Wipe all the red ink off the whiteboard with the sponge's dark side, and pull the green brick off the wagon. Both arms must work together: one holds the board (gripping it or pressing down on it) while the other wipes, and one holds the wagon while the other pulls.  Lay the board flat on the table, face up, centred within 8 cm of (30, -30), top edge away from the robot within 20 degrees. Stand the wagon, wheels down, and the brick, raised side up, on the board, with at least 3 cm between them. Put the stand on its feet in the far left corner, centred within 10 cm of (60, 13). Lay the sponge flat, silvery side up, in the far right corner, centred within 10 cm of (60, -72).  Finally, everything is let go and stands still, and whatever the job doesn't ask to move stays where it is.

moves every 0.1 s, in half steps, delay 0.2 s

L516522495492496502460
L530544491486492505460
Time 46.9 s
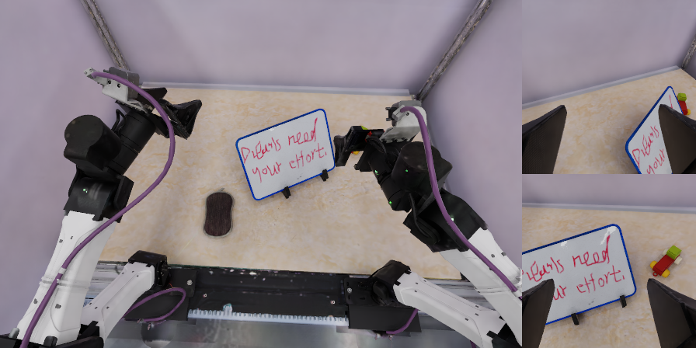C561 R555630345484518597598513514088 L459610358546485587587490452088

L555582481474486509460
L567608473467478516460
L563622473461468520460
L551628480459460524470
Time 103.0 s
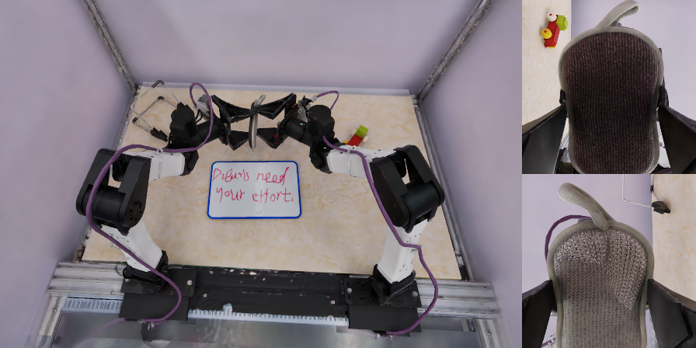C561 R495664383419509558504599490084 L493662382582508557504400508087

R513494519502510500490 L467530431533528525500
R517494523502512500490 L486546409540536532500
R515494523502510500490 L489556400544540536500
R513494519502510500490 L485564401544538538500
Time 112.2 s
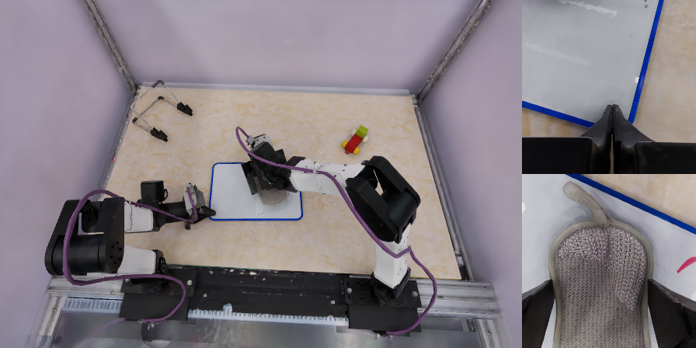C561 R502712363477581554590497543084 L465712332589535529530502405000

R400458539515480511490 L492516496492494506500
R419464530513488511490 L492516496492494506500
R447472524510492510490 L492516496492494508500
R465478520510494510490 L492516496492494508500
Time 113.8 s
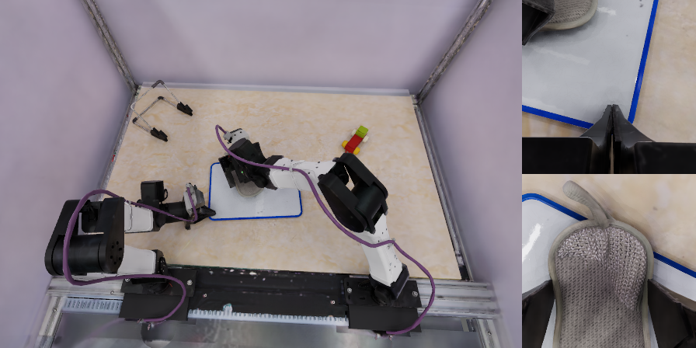C561 R488713369466572561589504545084 L465712332589535528530502404000

R677506522495558482490 L492516498492494508500
R679508522495558482490 L492516498492494508500
R661490519495552480490 L492516498492494508500
R641470516495544480490 L492516498492494508500
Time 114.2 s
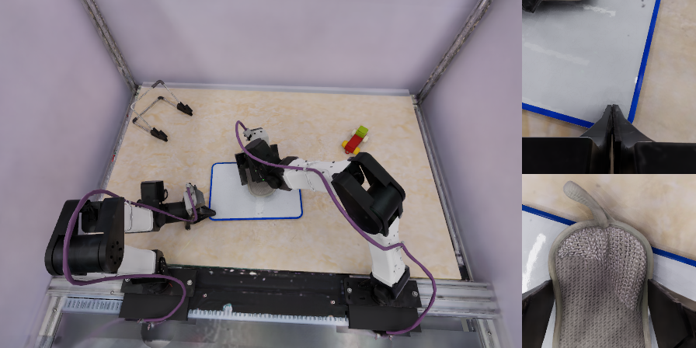C561 R502713369476572565596507528084 L465712332589534528530502404000

R629442508493532480490 L492516498492494508500
R626412502497526482490 L492516498492494508500
R642392500499520488490 L492492498492494508500
R650378499506516494490 L492468498492494508500
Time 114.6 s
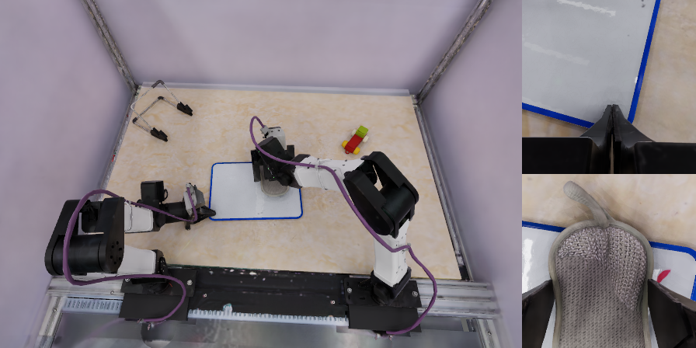C561 R513712369487576564599502517084 L465712332589534528530502404000

R640364508514510501490 L501434516492488510500
R623356516520504507490 L514400541496486508500
R589370522522500509490 L536372582504480508540
R567390521520496507490 L549358610506472506540
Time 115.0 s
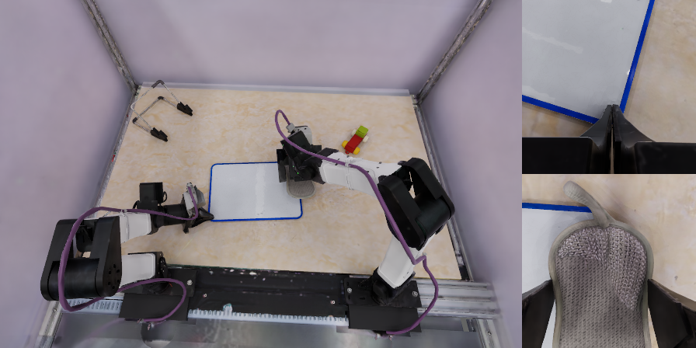C561 R538704363499581558600496508084 L464709329586543529534495406000

R539414522520496505490 L553362618506466506540
R523428523518496505490 L550364622508462504540
R513430527520498507490 L539378610512466501540
R510426534522500507490 L532392595514472497533
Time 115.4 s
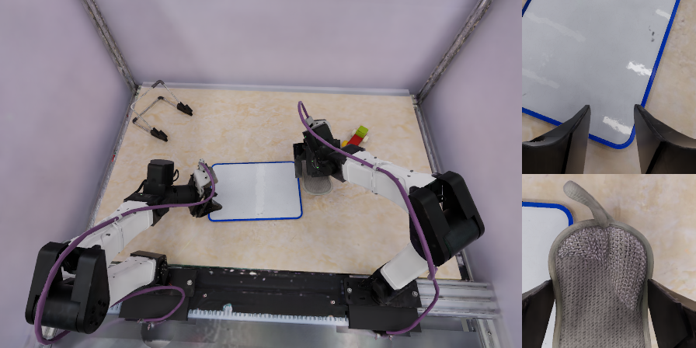C561 R545699362498582557600496509084 L471695339579551534543494410055

R510424536524502509490 L523416569518480495511
R512424538524502507490 L518426553520488491505
R508426536524502509490 L518430545524494489500
R501436530520502507490 L520426545528498489500
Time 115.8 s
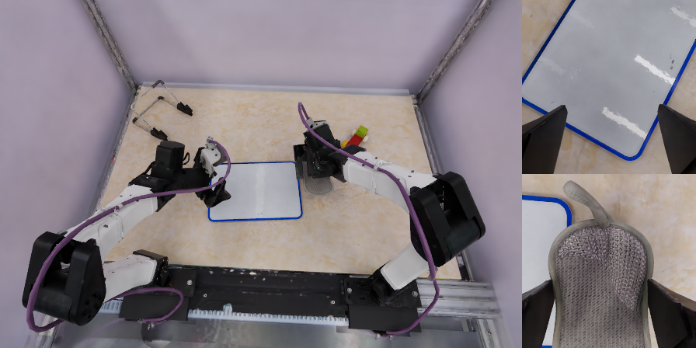C561 R546698362498582558599496510084 L473691346572557541553493416087

R495454524516500505490 L522424545529502487500
R491474520510500504490 L524422545529502487500
R495488514506500502490 L524426543529504487500
R496496508 L522440535526504489500
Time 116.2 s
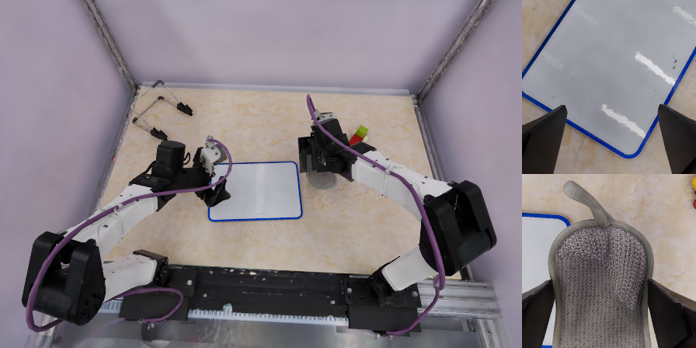C561 R546691365495577564600498509084 L473689347571557542555493417087

L515456525522504491500
L511468516516504493500
L508476510512504493500
L506484506508502496500
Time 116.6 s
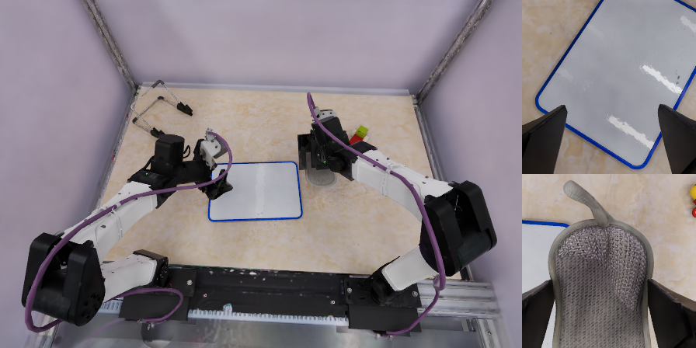C561 R546690366495576565600499510084 L474684351573551546555498416087

R502504500 L504494504
R502504500
R500504500 L500504498
R500504498 L500506496
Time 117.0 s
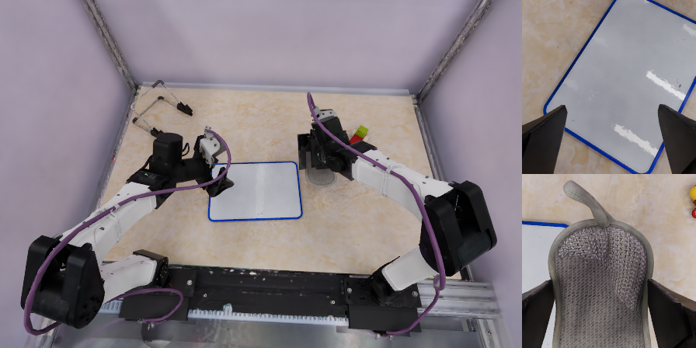C561 R546690366495576565600499509084 L475681352574547548554500416087

R500504498 L500506496
R500506498 L498506496
R500506498 L498506496
R500506498 L498506498
L498506498
L498506498
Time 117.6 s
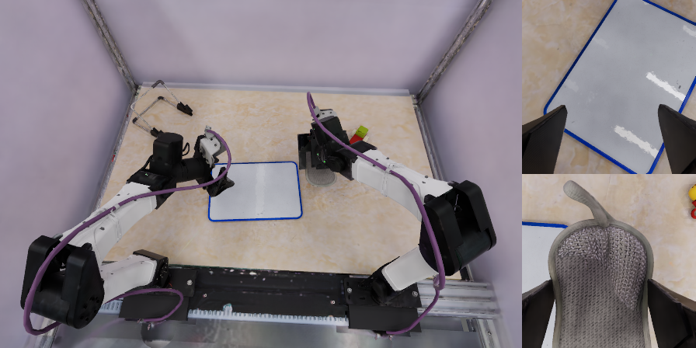C561 R546690366495576565600498509084 L476681352574547547554500416087

L498506498
R519494513 L498506498
R539486528500502500490 L498506498
R574480553500504500490 L498506498
R597478570 L498506498
R610490577496500500490 L498506498
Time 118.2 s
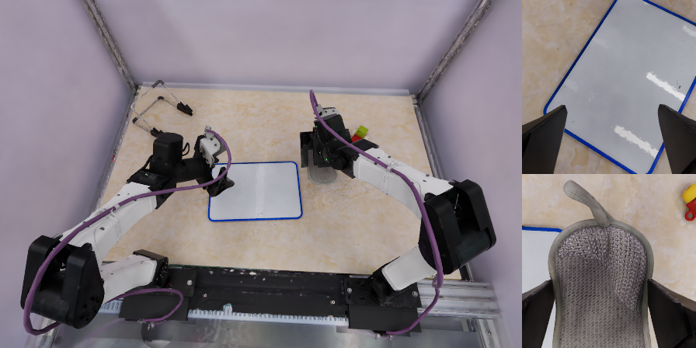C561 R551688371497575566600498506084 L476681352574547547554500416087

R608504577494496500490 L498506498
R604514575494492500490 L498506498
R599518574494490500490 L498506498
R600514576496490502490 L498506498
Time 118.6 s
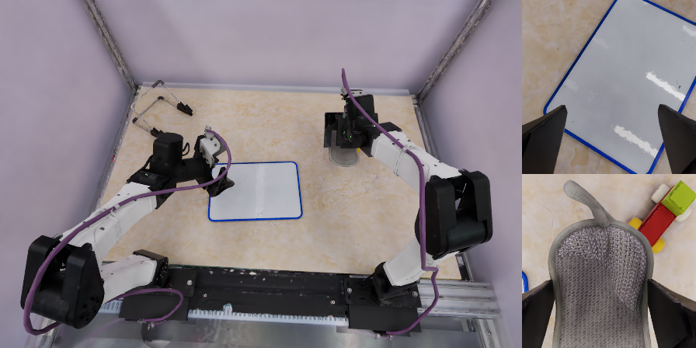C561 R571687385503575567600498498084 L476681352574547547554500416087

R600510580498490502490 L498504498
R600510580498490502490 L498504498
R600512578496490502490 L498504500
R598514576496492504490
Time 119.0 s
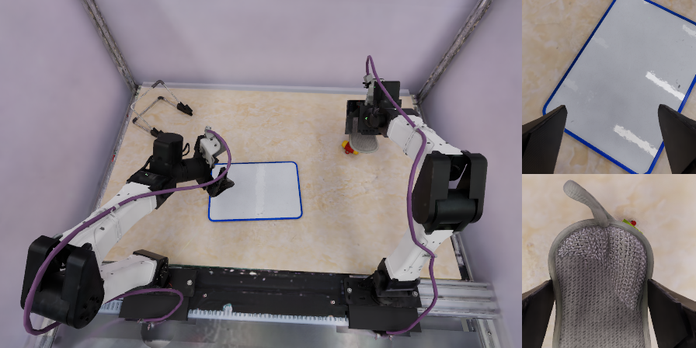C561 R590689399505575566600498496084 L476681352574547547554500416087

R597514574496492504490
R597522572494492504490
R597528570494492504490
R589552560492492504490
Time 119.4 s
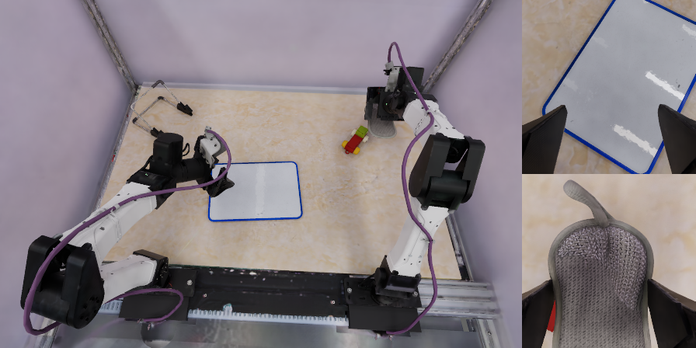C561 R608691414506574567600497494084 L476681352574547547554500416087

R576574549492492506490
R541594522490492506490
R512602505492490506490
R490584494494490506490
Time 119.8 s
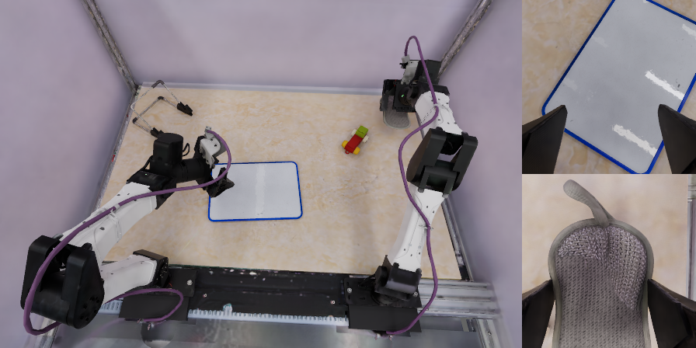C561 R623698424507574567600497492084 L476681351574548547554499416087

R486562499500490504490
R488550505502492504490
R488548503502492504490
R488538501502492504490
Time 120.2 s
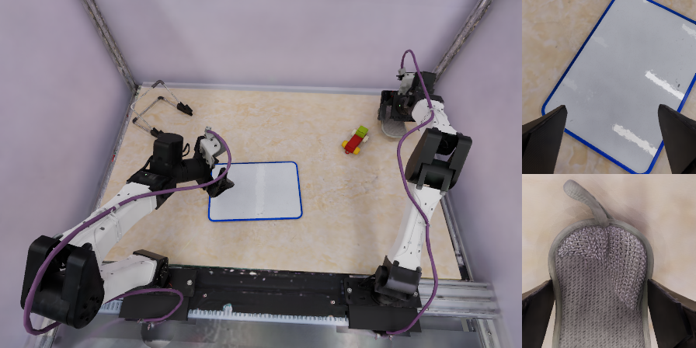C561 R624710424506576564600498493084 L475681351574548547554499416087

R486530497500492504490
R486522497500492504514
R486516499500492504505
R486518497498492506500
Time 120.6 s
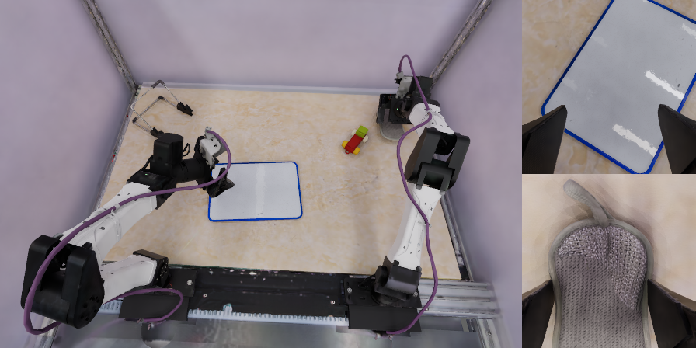C561 R624713424506576565600498493084 L475682351574548547554499416087

R486518495498492506500
R488518495498494504500
R492514494
R495506484
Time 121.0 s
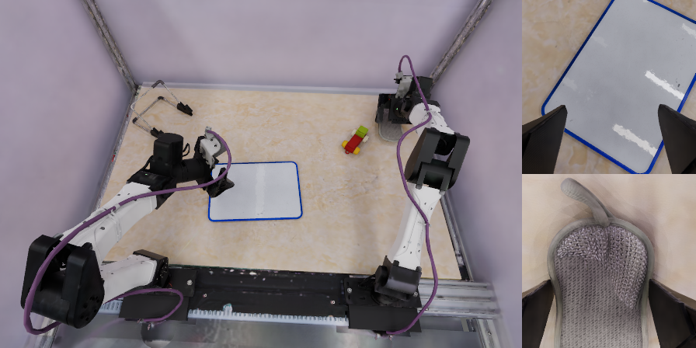C561 R624713425505576565600499495087 L475682351574548547554499416087

R495498472
R496496456
R495494442494500502500
R499478442490502502500
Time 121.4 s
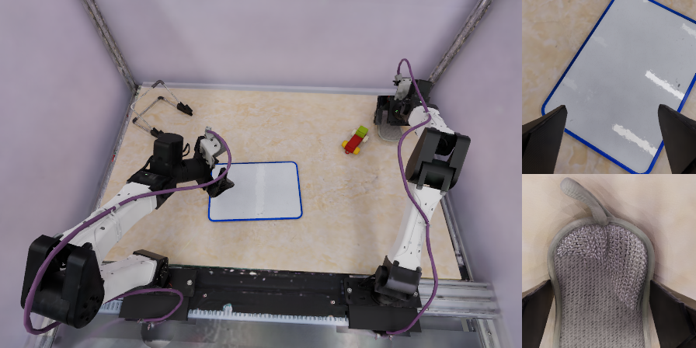C561 R622714424503573568600499497087 L475682351574548547554499416087

R502462448492502500500
R506432460492502500500
R506402466494502498500
R509386478
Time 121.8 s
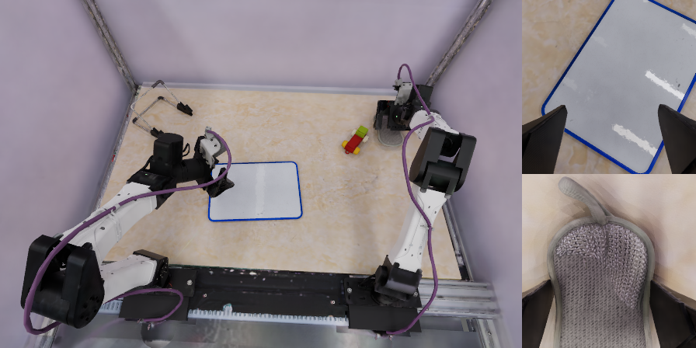C561 R621714418501575566600500498087 L475682351574548547554499416087

R512370491504504496500
R514378501510504496500
R514400501510504496500
R512422499508504496500
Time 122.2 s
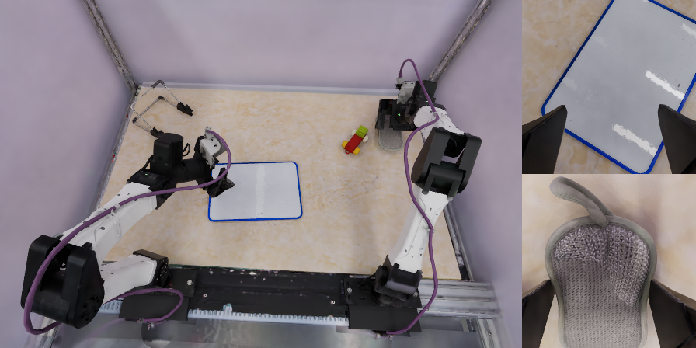C561 R621708415500578562600501498087 L475682351574548547554499416087

R512436499506504496500
R514434501508504496500
R514434503508504496500
R514436505510504496500
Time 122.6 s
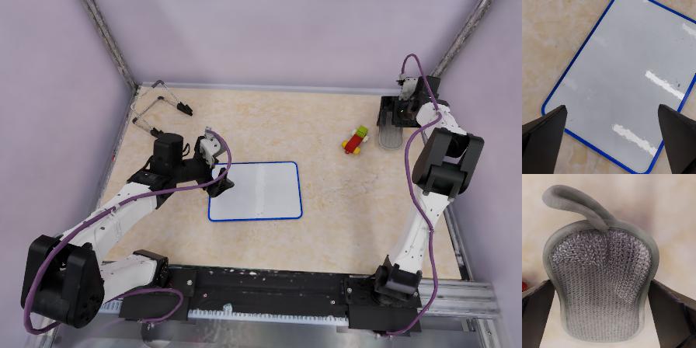C561 R620706414500579561600502498087 L475682351574548547554499416087

R512446505510504496500
R508468504506502498500
R504496500
R502516498
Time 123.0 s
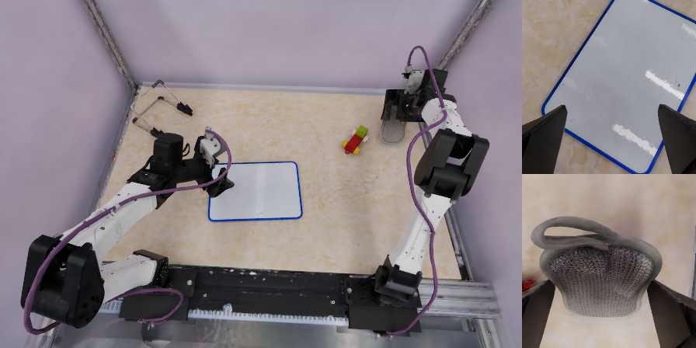C561 R622696415502575566600500497087 L475682351574548547554499416087

R500524496
R500524496
R498524498
R498522498
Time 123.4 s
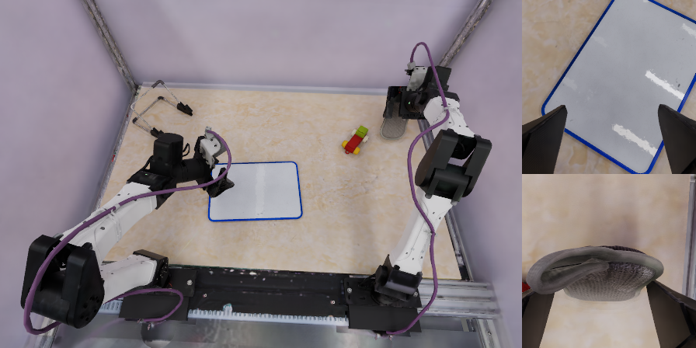C561 R622695415503575566600500497087 L475682351574548547554499416087

R498522498
R498522498
R498520498
R498518498
R498514498
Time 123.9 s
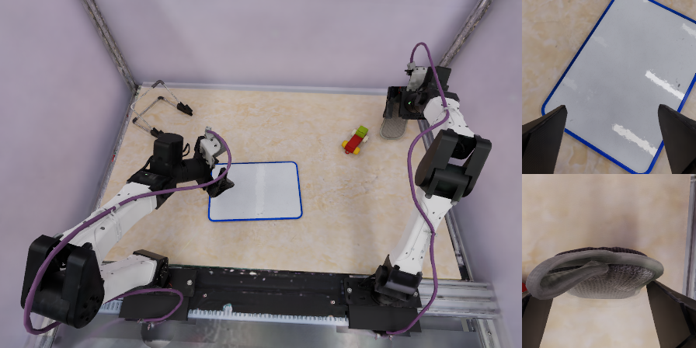C561 R622696415502575566600500497087 L475682351574548547554499416087

R500506498
hold
hold
hold
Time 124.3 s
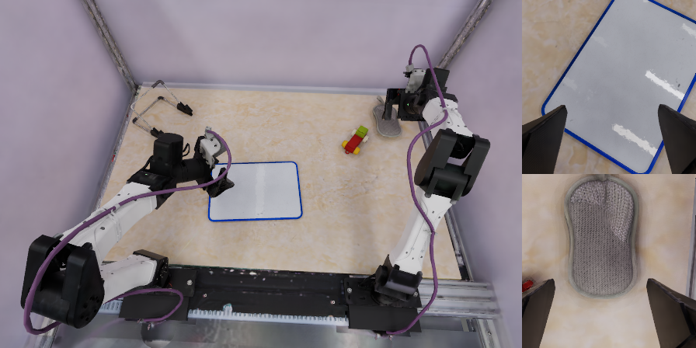C561 R622697415502576565600500497087 L475682351574548547554499416087

R488500497498492500500
R478498491498484498500
R459498486496468498500
R443496479494452498500
R429486477494442498500
R423478475496436498500
